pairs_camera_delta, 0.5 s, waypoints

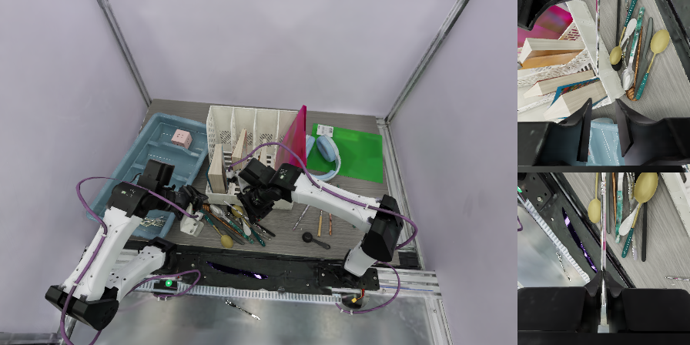R -21 146 844, -46 45 76, 61 -46 64, 4. L -171 93 821, 70 26 66, -46 88 14, 30. Camera 978, 2 -51 -86

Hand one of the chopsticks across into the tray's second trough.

R: position x=-24 y=-18 z=-16 rotation rx=+0.8 ry=-4.6 rz=-1.5 grip=-4 | L: position x=+12 y=-5 z=-5 rotation rx=+0.7 ry=+3.7 rz=-0.1 grip=+1
